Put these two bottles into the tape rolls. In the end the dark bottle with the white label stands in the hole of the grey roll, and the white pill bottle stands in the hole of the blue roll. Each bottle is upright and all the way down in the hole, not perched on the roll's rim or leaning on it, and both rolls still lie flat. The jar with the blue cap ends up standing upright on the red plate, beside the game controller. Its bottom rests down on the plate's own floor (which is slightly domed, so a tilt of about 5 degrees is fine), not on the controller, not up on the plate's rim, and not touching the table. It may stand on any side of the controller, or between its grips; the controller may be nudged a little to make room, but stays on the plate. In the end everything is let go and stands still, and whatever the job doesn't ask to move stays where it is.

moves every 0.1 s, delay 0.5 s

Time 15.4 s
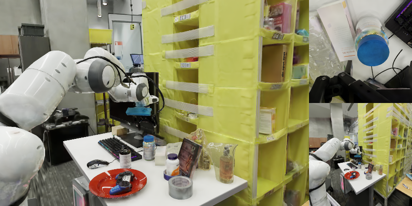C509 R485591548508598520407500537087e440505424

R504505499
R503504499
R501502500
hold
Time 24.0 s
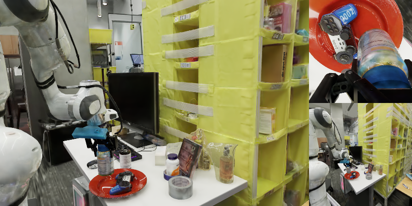C509 R440596476505598521403499525072e414462375

R502521496
R502527499501500499490
R502529501
R503529503
R504525504
R505520503
R506516504
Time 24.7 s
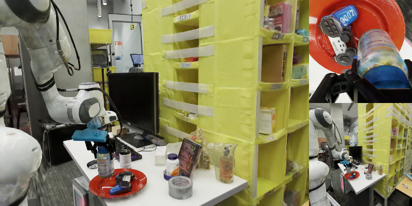C509 R440598475505597522403500525072e414462376

R506514504
R504511502
R502510500498501500490
R501507500
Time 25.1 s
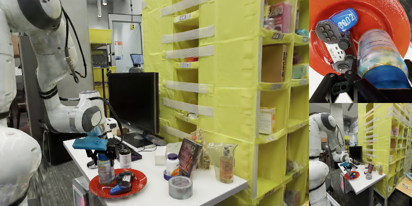C509 R440606474506597522403500524072e418464382

R501504502
R501503502
R501503502
R501503502
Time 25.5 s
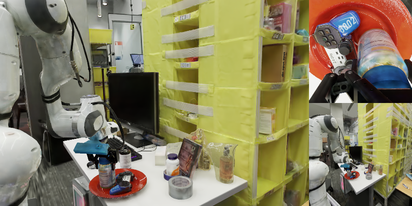C509 R441610474506597522403500524072e421466385

R501503502
R501503502
R501503501
R500503500
R500503499
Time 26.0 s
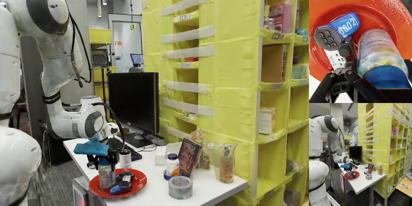C509 R441610473505597522403500525072e421466386

R500503498
R500503498
R500503498
R500503498
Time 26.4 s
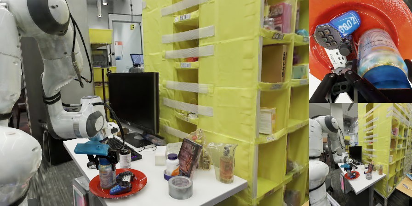C509 R441610474506597522403500525072e421466386

R499503498
R499503498
R499503498
R499503498499500501515
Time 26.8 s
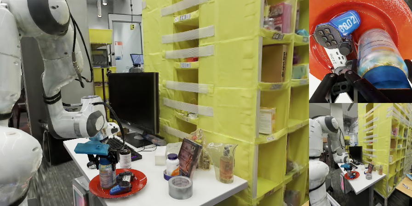C509 R441610474506597522403500525072e421466387

R499503498499500501515
R499503498499500501515
R500500499500500500508
R501496502
R502493503
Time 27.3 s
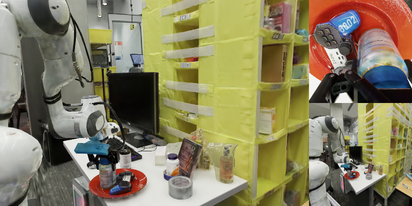C509 R441610474506598521403500525072e421466387

R502493502
R501494500
R501495499
R501496498
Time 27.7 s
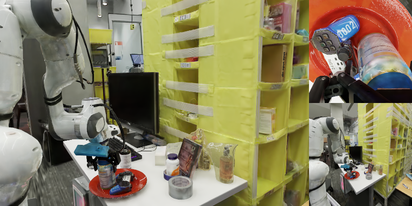C509 R441613473505598519403500525087e422467388

R500497497
R500486497
R499475496
R500455498
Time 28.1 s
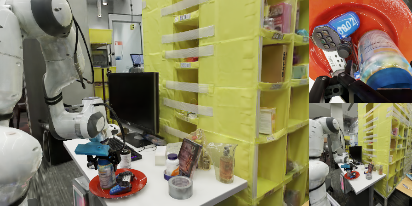C509 R441612474505598520403500525087e422467388

R500439500498499501500
R506438519496499501500
R511442538495499501500
R518462561494499502500
